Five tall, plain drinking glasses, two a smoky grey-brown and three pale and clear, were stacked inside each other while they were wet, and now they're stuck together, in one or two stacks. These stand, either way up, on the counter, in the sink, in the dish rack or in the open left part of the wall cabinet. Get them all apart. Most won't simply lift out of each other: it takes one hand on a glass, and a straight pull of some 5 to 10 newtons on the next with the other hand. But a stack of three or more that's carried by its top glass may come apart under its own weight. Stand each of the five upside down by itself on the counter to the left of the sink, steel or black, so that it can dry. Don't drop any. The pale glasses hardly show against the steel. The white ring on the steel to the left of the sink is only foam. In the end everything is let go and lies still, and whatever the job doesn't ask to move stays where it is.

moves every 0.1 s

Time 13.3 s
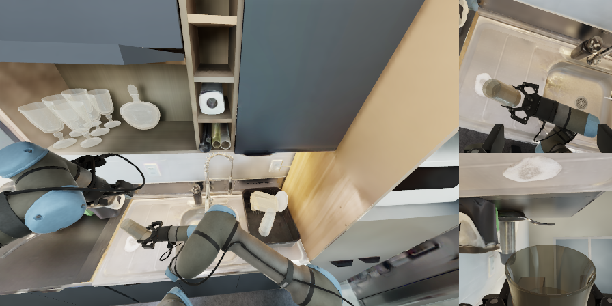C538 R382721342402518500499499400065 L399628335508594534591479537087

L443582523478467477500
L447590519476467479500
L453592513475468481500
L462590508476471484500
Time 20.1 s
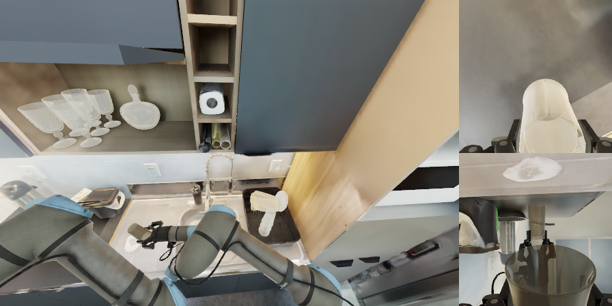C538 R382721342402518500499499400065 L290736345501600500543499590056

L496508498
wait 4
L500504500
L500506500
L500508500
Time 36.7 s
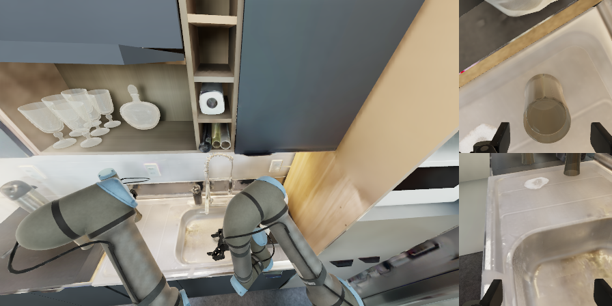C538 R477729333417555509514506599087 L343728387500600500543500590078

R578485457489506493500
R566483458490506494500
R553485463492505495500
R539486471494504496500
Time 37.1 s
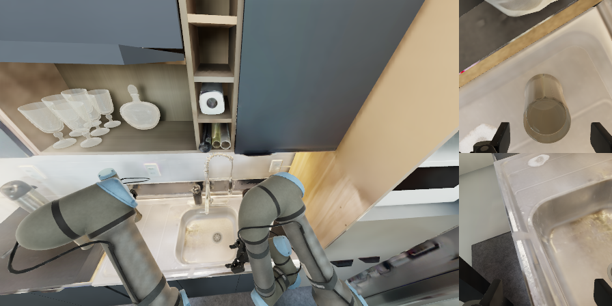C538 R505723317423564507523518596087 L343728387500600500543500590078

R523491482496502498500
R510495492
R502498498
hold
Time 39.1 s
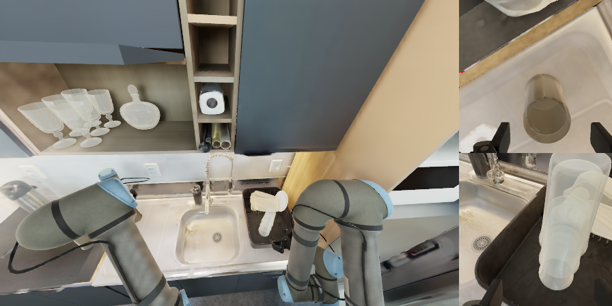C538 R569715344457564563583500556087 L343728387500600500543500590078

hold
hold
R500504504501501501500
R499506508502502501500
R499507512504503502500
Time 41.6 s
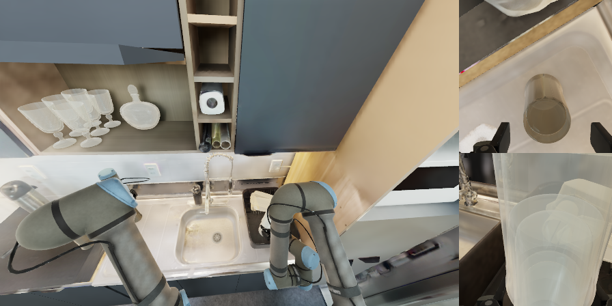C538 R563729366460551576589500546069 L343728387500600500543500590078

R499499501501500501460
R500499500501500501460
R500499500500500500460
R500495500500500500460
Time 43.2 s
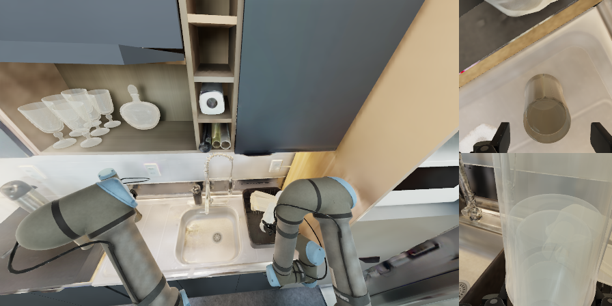C538 R563715366460550576589500546066 L343728387500600500543500590078

R500483500
R499484500
R499484500
R500485500
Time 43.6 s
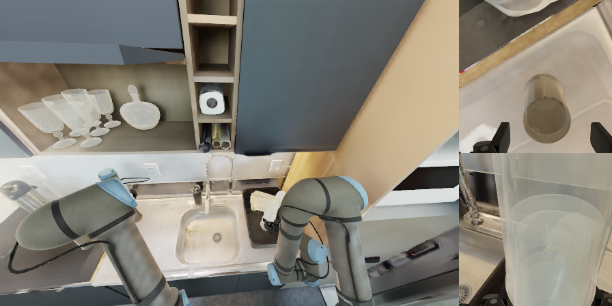C538 R563709366460550577589500547066 L343728387500600500543500590078

R500486500
R500492500
R499496500
hold
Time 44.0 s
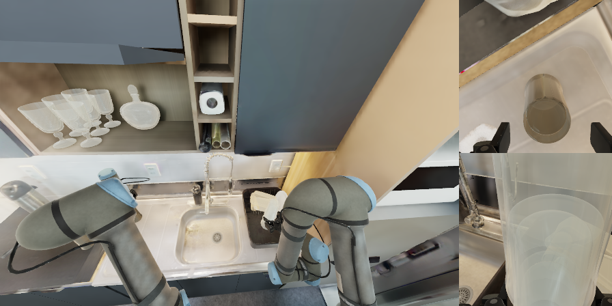C538 R563706366460550577589500546066 L343728387500600500543500590078

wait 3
R489495500501496500490
R459486499501488501490
R418472494502476502490
R383459483503466503490
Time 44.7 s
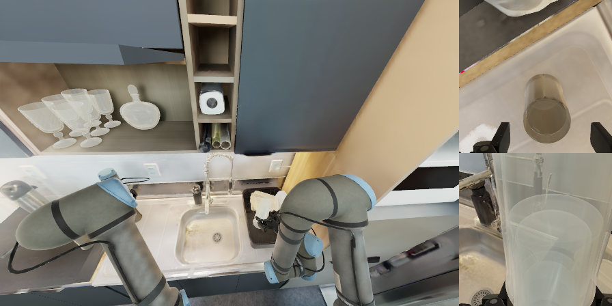C538 R550702366450549571582501557066 L343728387500600500543500590078

R367449466504460504490
R367446448504458504490
R382447438503461504490
R408456439503468504490
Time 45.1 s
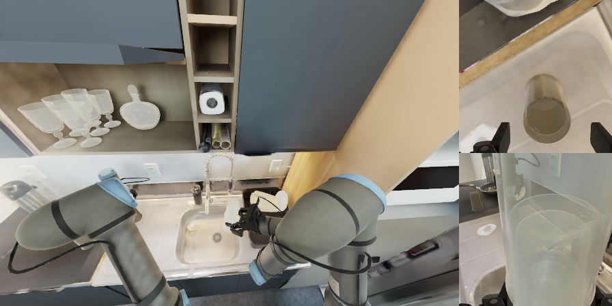C538 R500682347417543535539501592066 L343728387500600500543500590078

R443470456502479503490
R475486479501490502490
R494495495
hold
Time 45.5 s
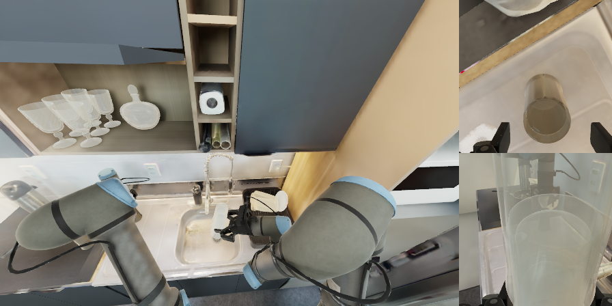C538 R490677338412541524527500596066 L343728387500600500543500590078

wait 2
R493503503
R475511510500498499490
R448525519500495498490
R421541524499491497490
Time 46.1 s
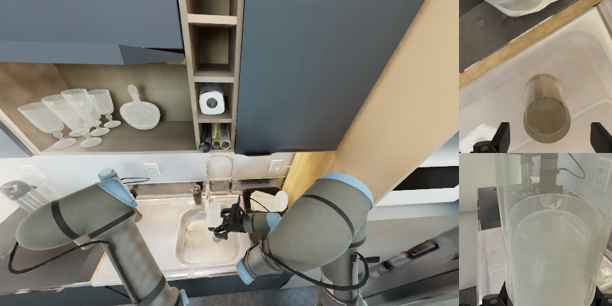C538 R482680341412541522525500597066 L343728387500600500543500590078

R401556521499489496490
R387569513499488496490
R382580500500488496490
R384587488499488496490
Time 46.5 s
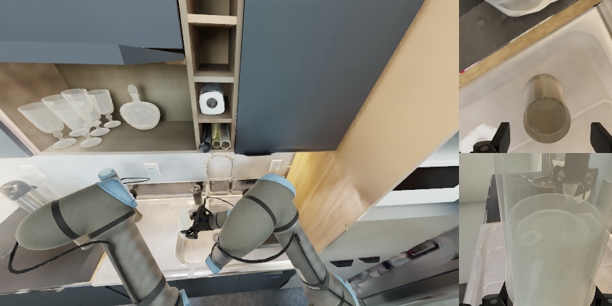C538 R438706346411546508509500600066 L343728387500600500543500590078

R395587477499488496490
R412579471500489496490
R434565471500492497490
R460542479500495498490
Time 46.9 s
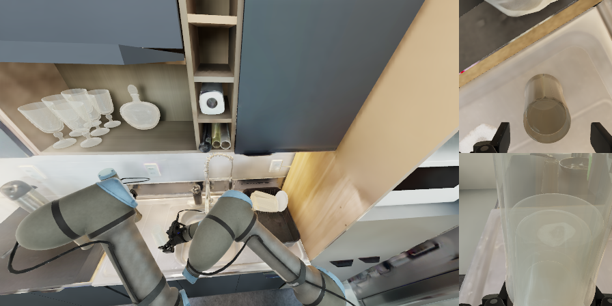C538 R410730338413549497497500600066 L343728387500600500543500590078

R483520490
R496506498
hold
hold
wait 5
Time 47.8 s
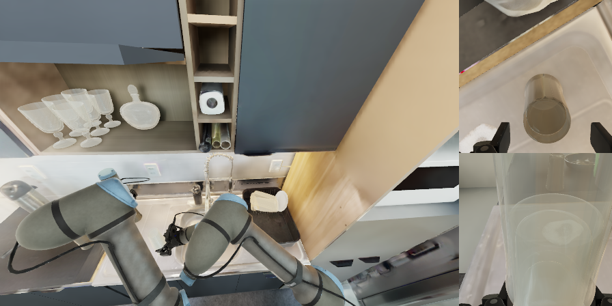C538 R406735335413550496495500600066 L343728387500600500543500590078

hold
L504495498
L516484492
L534468482
L553455471
L567447461
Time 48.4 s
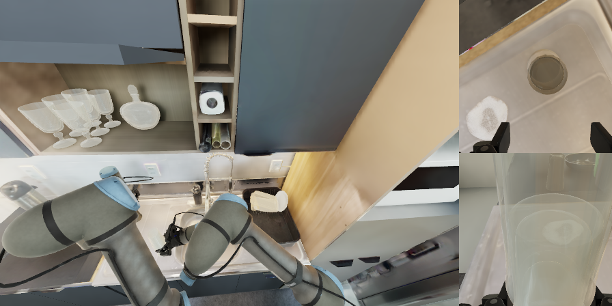C538 R406735335413550495495500600066 L356716379500600500543500590078

L578445450
L584449441
L586456434
L582467431
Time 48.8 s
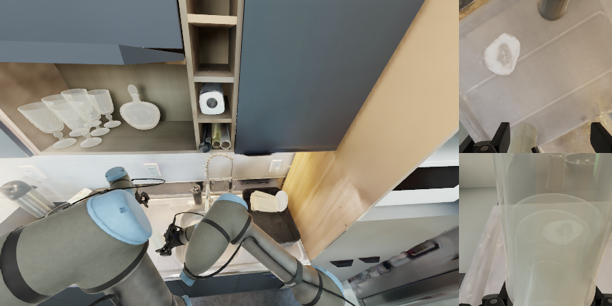C538 R406735335413550495495500600066 L386699358500600500543500590078

L575477432
L563486439
L549493452
L530497469
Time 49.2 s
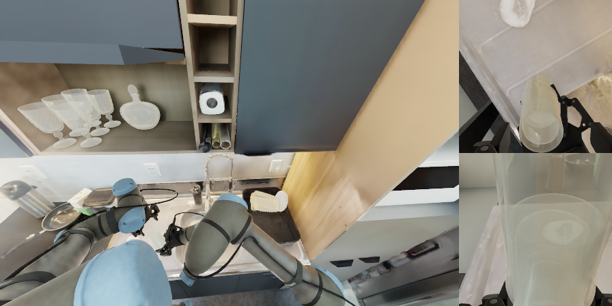C538 R406735335413550495495500600066 L406693339500600500543500590078

L514500486
L504501496
hold
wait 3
R500503500 L500505500
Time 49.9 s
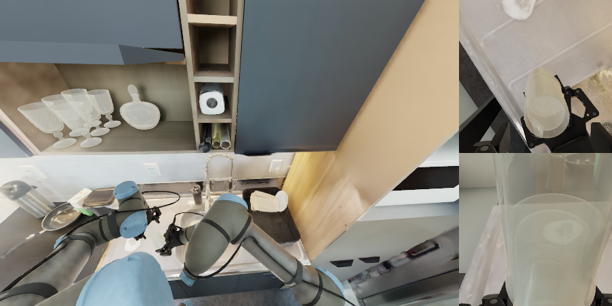C538 R406735335413550495495500600066 L409693336500600500543500590078

R500506500 L500510500
R500508500 L500514500
R500507500 L500516500
R500504500 L499516500
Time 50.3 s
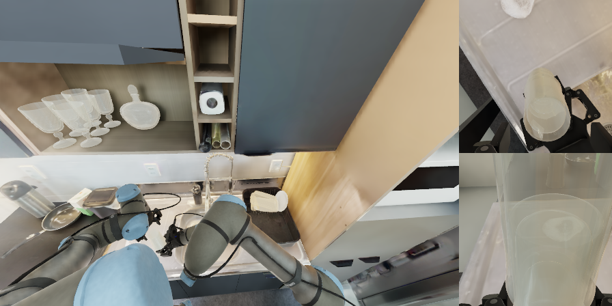C538 R406738335414550495495501600066 L409698336500600500543500590078

L499517499
L499516499
L500516499
L499516500
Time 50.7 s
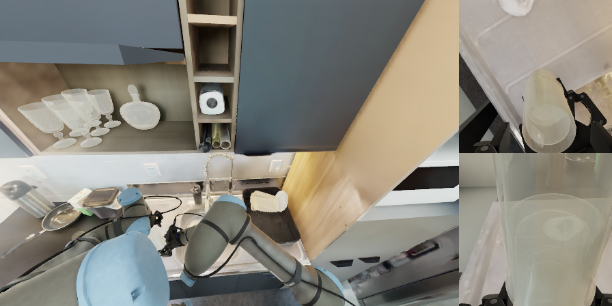C538 R406738335413550495495500600066 L409704336500600500543500590078

L499516500
L499516500
L500514499
L500509499500500500460
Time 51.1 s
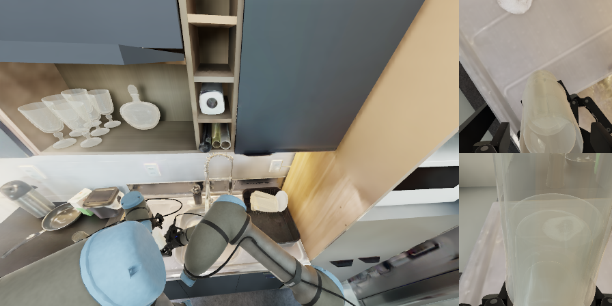C538 R406738335413550495495500600066 L409709335500600500543500590078

L500505499500500500460
L499501500500500500460
L499501500500500500460
L499500500500500500460
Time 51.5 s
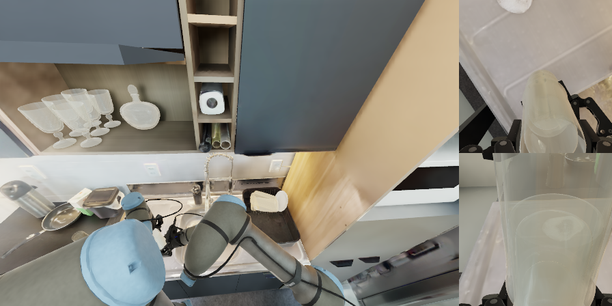C538 R406738335413550496495500600066 L409710335500600500543500590056

L499500500500500500460
L499496500500500500460
L499491500
L500486500
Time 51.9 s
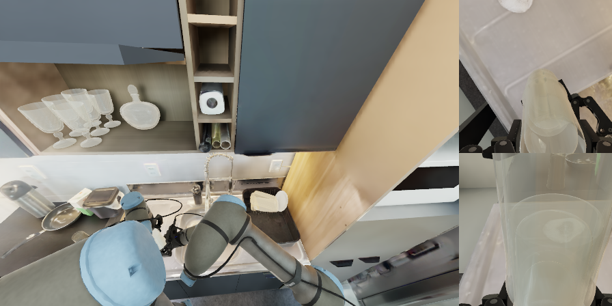C538 R405738335413549495495500600066 L409709335501600500543500590057

R501502501 L499483501
R501503500 L499482501
R501502500 L499482501
R501502500500500499522 L499483501
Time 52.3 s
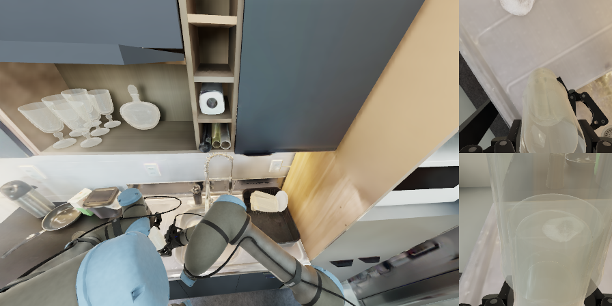C538 R405738335413550495495500600066 L409703335501600500543500590057

R501501500500500500522 L499483501
R500500500500500500522 L499483501
R500498500500500500516 L499483501
L500488501
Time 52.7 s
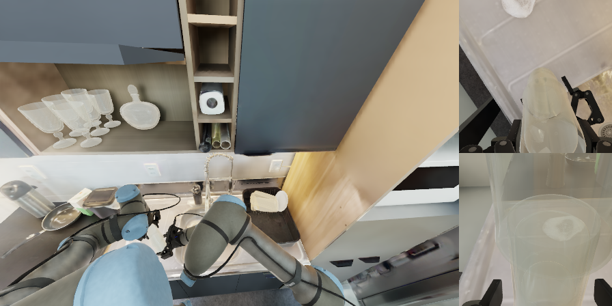C538 R406738335414550495495501600088 L409697335500600500543500590057

L500490501
L500490501
L499488501
L498489501
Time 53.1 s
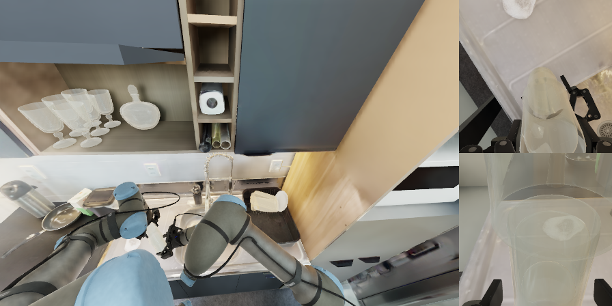C538 R406738335414550495495501600087 L409695335500600500543500590057

L498491502
L497492503
L498492503
L498494502
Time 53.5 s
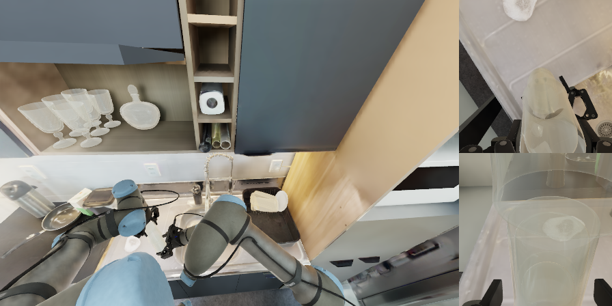C538 R406738335414550495495500600087 L408692336500600500543500590057

L498494502
L498495502
L497494503
L498495502
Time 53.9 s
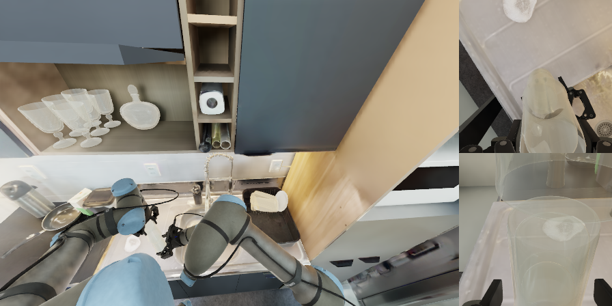C538 R406738335414550495495500600087 L408691336500600500543500590057

L497495502
L498496502
L498495502
L499496502
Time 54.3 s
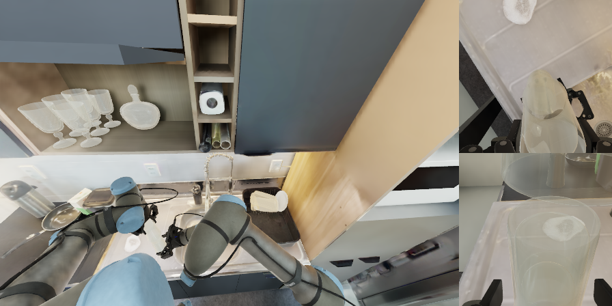C538 R406738335414550495495500600087 L407689337500600500543500590057

L499496501
L498496502
L498496502
L498496502
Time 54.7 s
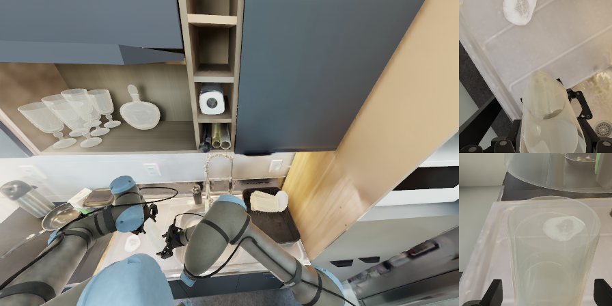C538 R406738335414550495495500600087 L407688338500600500543500590057

L499497501
L499497501
L498496502
L498496502
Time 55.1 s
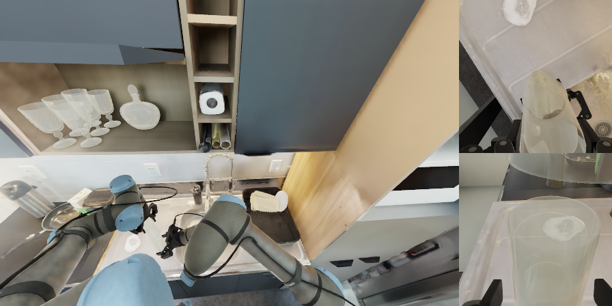C538 R406738335414550495495500600087 L407688338500600500543500590057

L498496502
L499498501
L499498501
hold
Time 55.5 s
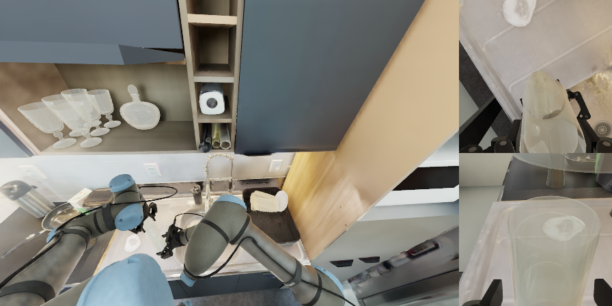C538 R406738335414550495495500600087 L406687338500600500543500590057

hold
L496501504
L488507514
L477518529
L466530543
L458542552
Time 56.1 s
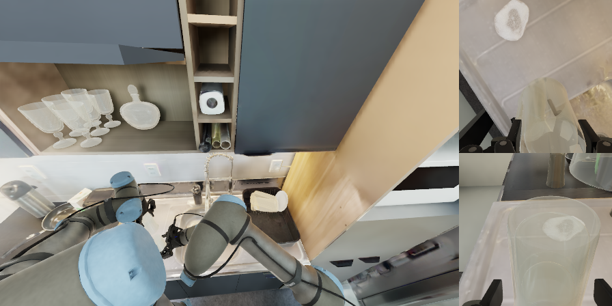C538 R406738335414550495495500600087 L400692347500600500543500590057

L453554556
L452565556
L455572552
L460573544
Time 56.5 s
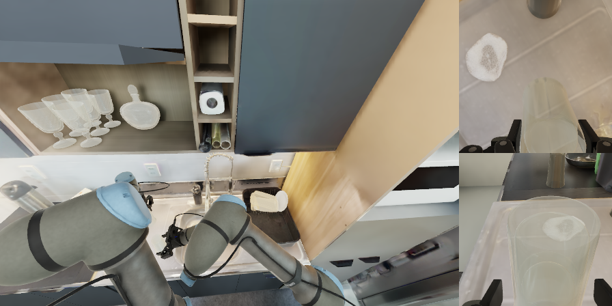C538 R406738335414550495495500600087 L381717369500600500543500590057

L467569535
L475557525
L485538515
L494517506
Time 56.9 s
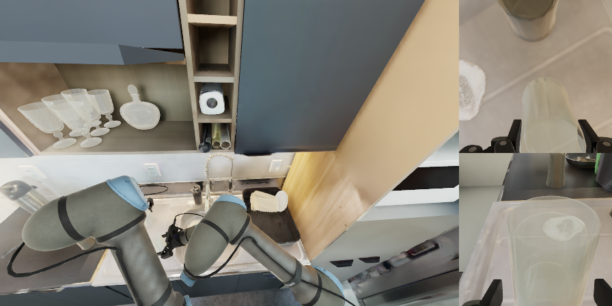C538 R406738335414550495495500600087 L373735377500600500543500590057

L498505501
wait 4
L500503500
L500505500
L500507500
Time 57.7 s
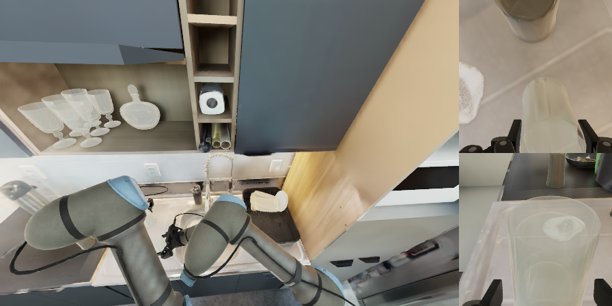C538 R406738335414550495495500600087 L373737377500600500543500590057

L500507500
L500505500
L500503500
L500501500500500500521
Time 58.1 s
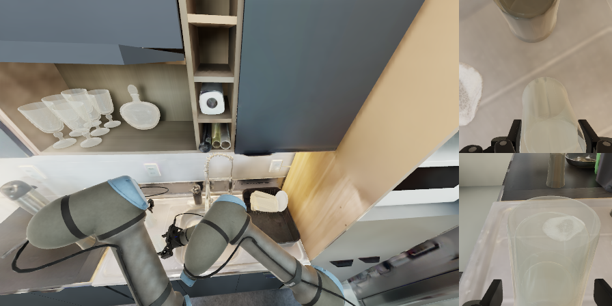C538 R406738335414550495495500600087 L373738377500600500543500590057

L500501500500500500521
L500499500500500500521
L500499500500500500517
L500494500
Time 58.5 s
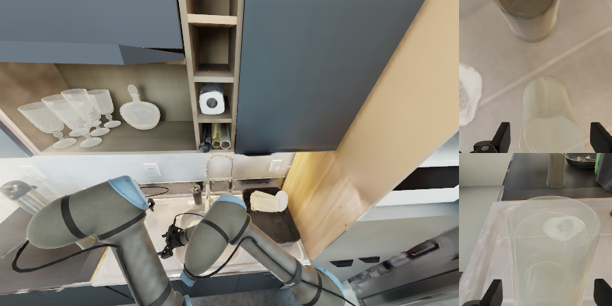C538 R406738335414550495495500600087 L373738377500600500543500590077

L500490500
L500485500
L500484500
L500482500
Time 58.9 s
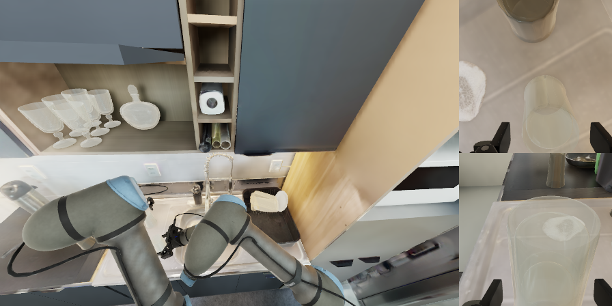C538 R406738335414550495495500600087 L373734377500600500543500590077

L500482500
L500483501
L500485501
L500490501
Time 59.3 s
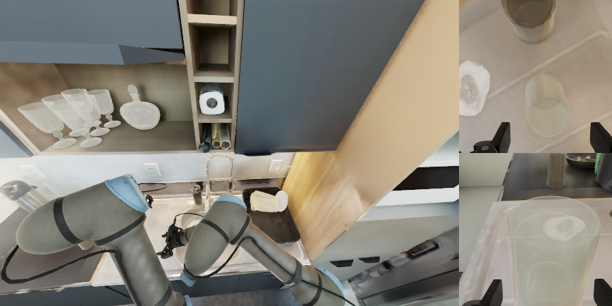C538 R406738335414550495495500600087 L373728377500600500543500590077

L500495500
hold
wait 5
L505496495
L518487481
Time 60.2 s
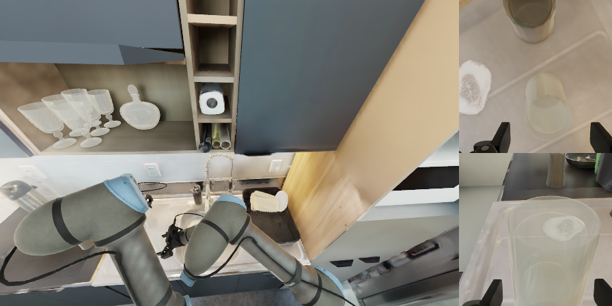C538 R406738335414550495495500600087 L374727376500600500543500590077

L536475462
L552466443
L561465431
L565470424
